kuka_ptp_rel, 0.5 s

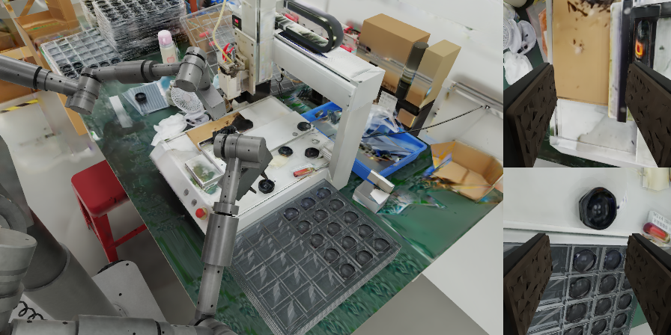R joints 135 -78 -98 -94 36 96 -62, 561 -219 255, 45 17 -88, 87 14 48, 44. L joints 6 118 -76 -43 -4 113 -47, 594 84 302, 26 33 -91, 1 -94 -33, 40. Camera 176 -721 1007, 40 55 -74, 81 -59 0

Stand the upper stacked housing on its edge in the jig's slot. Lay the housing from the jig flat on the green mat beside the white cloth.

R: PTP_REL {A1 3.46, A2 -0.54, A3 -2.32, A4 4.04, A5 0.19, A6 0.29, A7 -3.71}
R: GRIP(43.1)
L: PTP_REL {A1 -3.76, A2 0.09, A3 1.74, A4 7.14, A5 -3.61, A6 -3.53, A7 -1.23}
L: GRIP(38.2)
